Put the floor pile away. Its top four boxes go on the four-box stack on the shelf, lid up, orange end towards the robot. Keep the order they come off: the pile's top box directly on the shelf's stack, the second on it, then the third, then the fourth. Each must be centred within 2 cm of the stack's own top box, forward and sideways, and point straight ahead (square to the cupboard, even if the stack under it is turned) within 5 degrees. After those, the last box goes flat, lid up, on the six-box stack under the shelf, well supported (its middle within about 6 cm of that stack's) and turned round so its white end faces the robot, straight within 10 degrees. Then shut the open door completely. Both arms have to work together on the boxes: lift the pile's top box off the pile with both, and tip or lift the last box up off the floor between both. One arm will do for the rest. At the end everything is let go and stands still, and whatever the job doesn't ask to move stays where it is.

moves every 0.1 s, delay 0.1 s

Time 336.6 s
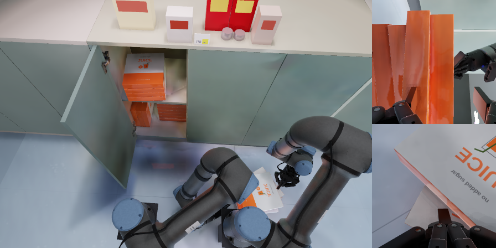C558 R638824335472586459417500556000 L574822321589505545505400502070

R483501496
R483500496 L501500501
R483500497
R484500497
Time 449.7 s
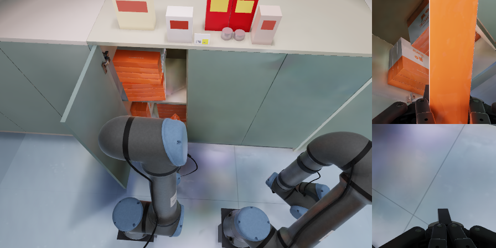C558 R618807336458584536586524545000 L473772392487547587565571472037

L481469515512505519490
L483472512511504517490
L486476509509503514490
L489482506507502511490
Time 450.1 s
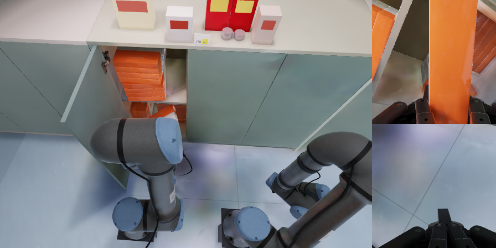C558 R618807336458584536586524545000 L466761397484529594545587481037

L493488503504501507490
L497495501502500503490
hold
hold
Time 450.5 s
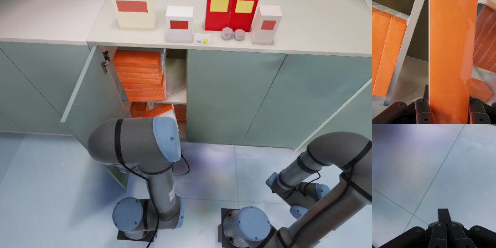C558 R618807336458584536586524545000 L464757399483523596538591485037

hold
hold
L501500510500501501490
L504503535502504504490
L507508568504508508490
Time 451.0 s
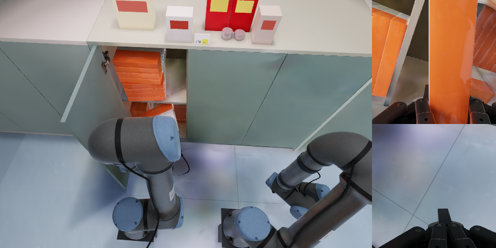C558 R618807336458584536586524545000 L464757401483522596537592485037

L509516596506511511490
L509526610508512514490
L509537611509513516490
L508546601509512517490
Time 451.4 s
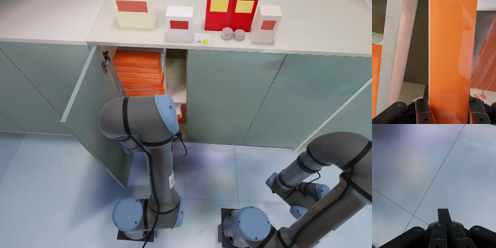C558 R618807336458584536586524545000 L469764435494512599522597489037

L507547584508511515490
L506542563507508512490
L503529538505505508490
L501514516503502504490
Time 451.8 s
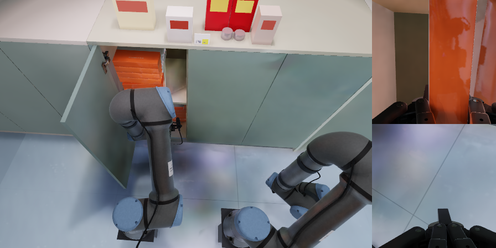C558 R618807336458584536586524545000 L472780464506501600504600498037

L499503503
hold
hold
hold
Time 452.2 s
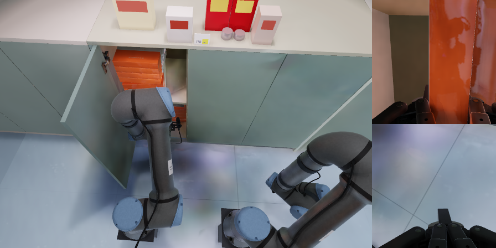C558 R618807336458584536586524545000 L473782467507500600502600500037

hold
L499505500
L499509500500501501490
L499510500
L500507501
L500504501500500500520
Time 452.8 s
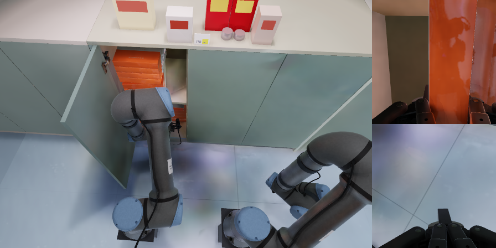C558 R618807336458584536586524545000 L472785466508500600501600500037

L500502501500500500520
L500500500500500500520
L500500500500500500512
hold
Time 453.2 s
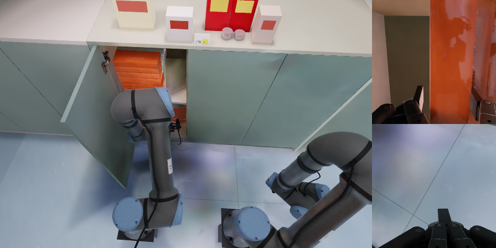C558 R618807336458584536586524545000 L472785467508500600501600500056

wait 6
L500500494
L500499488
L500498484
L500497484
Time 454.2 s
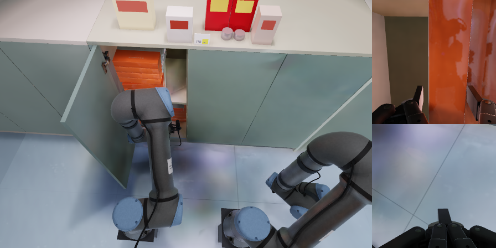C558 R618807336458584536586524545000 L472786464508500600501600500056

L500498490
L499498490
L499497489
L499497484
